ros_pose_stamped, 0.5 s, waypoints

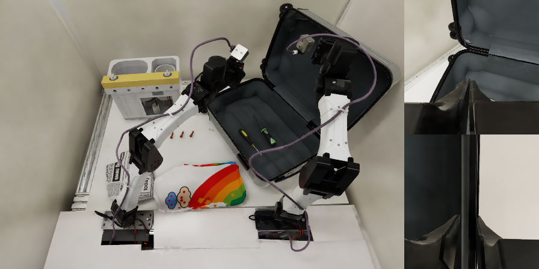R 475 -473 472, 94 -34 -8, 6 -5 100, 20. L 474 -155 349, 72 -69 -13, -69 -72 1, 0. Camera -174 -17 949, 53 2 -85, 1 -100 -2
right_pose: {position: {x: 0.4745, y: -0.4733, z: 0.4718}, orientation: {x: 0.606, y: 0.412, z: 0.397, w: 0.552}}
right_gripper: {position: 0.0195}
left_pose: {position: {x: 0.4745, y: -0.1552, z: 0.3492}, orientation: {x: 0.699, y: -0.277, z: 0.610, w: 0.250}}
left_gripper: {position: 0.0000}

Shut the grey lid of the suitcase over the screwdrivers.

right_pose: {position: {x: 0.4741, y: -0.4732, z: 0.4759}, orientation: {x: 0.601, y: 0.412, z: 0.401, w: 0.554}}
right_gripper: {position: 0.0010}
left_pose: {position: {x: 0.4733, y: -0.1549, z: 0.3526}, orientation: {x: 0.699, y: -0.275, z: 0.612, w: 0.247}}
